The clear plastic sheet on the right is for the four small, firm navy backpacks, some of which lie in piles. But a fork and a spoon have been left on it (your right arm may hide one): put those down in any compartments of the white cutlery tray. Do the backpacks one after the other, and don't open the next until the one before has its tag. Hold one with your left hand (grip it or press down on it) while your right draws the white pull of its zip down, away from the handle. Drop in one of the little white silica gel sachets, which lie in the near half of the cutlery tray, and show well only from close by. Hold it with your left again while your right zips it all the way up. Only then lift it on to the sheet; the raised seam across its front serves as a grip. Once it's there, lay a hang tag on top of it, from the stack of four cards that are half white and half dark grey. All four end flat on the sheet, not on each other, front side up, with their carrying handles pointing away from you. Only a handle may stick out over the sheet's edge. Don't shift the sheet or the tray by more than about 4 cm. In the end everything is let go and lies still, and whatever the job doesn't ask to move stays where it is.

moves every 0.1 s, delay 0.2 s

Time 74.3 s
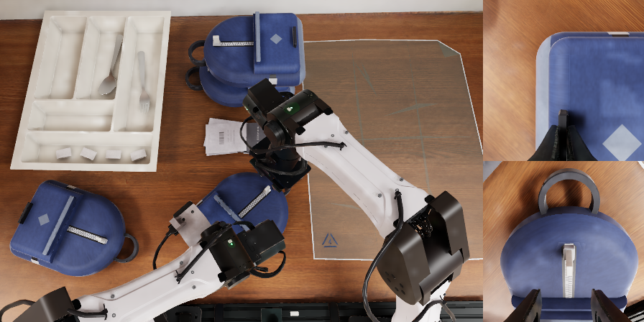C571 R513695306486598487568500426035 L477704277472590533574498567006

hold
hold
hold
hold
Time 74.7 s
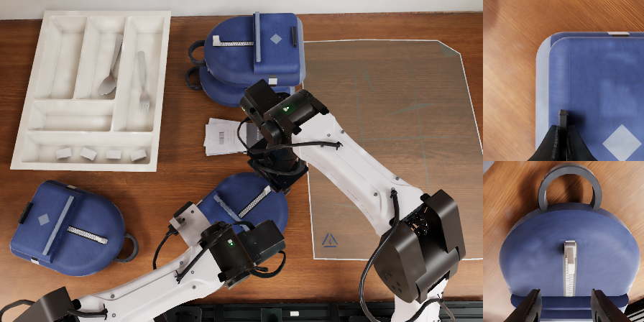C571 R512695306486598486568499426035 L477704277472590533574498567006

R500505499
R501510499
R502516498
R504521496
R505521494
R505519494
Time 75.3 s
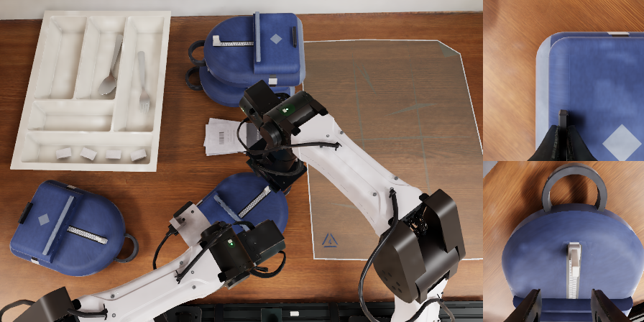C571 R511697306485598487568500427035 L477704277472590533574498567006

R505517495
R505514496
R504514496
R504515496
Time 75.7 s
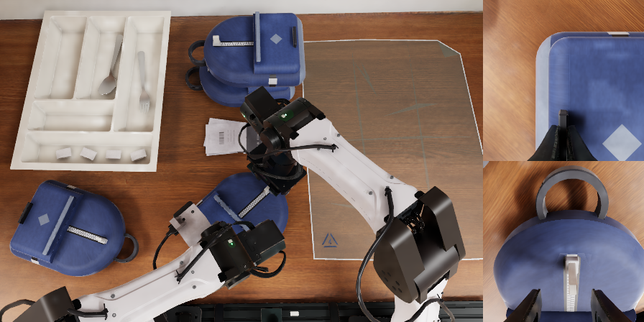C571 R512701305485598486568500427035 L477704277472590533574498567006

R505517496
R505515495
R505512496
R504509496
